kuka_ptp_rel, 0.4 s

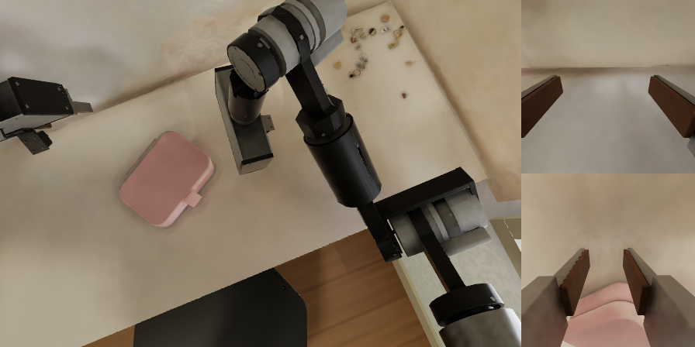R joints 149 -101 -118 -76 31 125 117, 444 -82 46, 1 15 -99, -95 -30 -5, 27. L joints 31 91 114 101 -24 -134 -57, 467 203 121, 35 -5 -94, -29 94 -16, 73. Camera 281 -143 620, 18 3 -98, 2 -100 -3

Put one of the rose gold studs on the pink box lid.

R: PTP_REL {A1 2.46, A2 1.53, A3 1.42, A4 5.75, A5 -2.51, A6 -1.46, A7 -21.67}
R: GRIP(26.5)
L: GRIP(73.9)
